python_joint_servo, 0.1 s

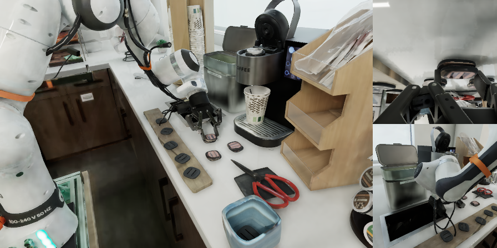R joints 21 36 5 -101 -43 99 146, 546 79 20, -12 -76 -64, 99 -15 -1, 45. Camera 206 -551 478, 32 81 -49, 91 -42 -9
arm.servo_j([0.362, 0.625, 0.084, -1.757, -0.750, 1.735, 2.548])
arm.gripper.move(0.045)

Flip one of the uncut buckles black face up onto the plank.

arm.servo_j([0.362, 0.614, 0.086, -1.764, -0.749, 1.732, 2.546])
arm.gripper.move(0.004)
